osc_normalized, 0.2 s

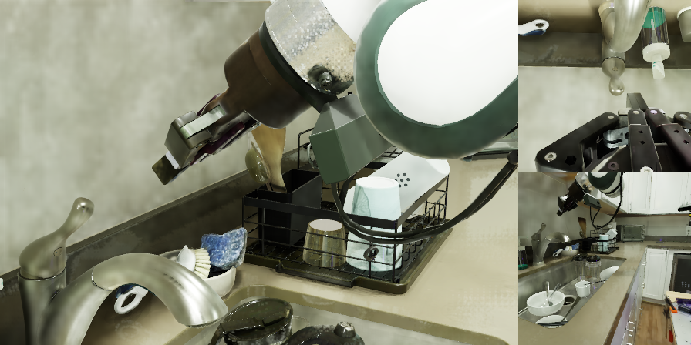R 675 -3 276, 77 1 -64, -3 100 -1, 1. Camera 335 461 416, 46 -86 -25, -88 -47 0

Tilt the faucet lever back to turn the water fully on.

[0.026, 0.008, -0.002, 0.013, -0.029, 0.006, 1.00]
